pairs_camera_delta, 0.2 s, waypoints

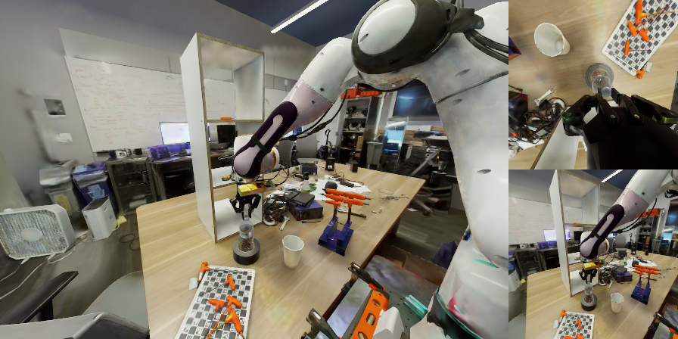R -36 201 697, 1 96 29, -91 13 -41, 25. Camera 602, -1 -96 -28

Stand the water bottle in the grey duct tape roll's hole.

position x=+2 y=-1 z=-2 rotation rx=-0.1 ry=+0.0 rz=-0.1 grip=-25
